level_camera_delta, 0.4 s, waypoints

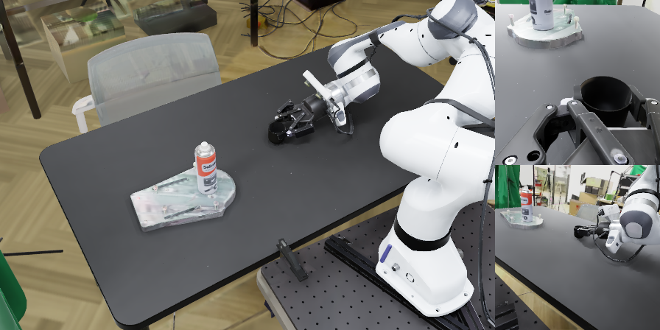R 85 1017 1172, -86 28 -43, -45 -1 89, 52. Camera 1063, 0 70 71, 100 0 0

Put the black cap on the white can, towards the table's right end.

R499463498516500508460
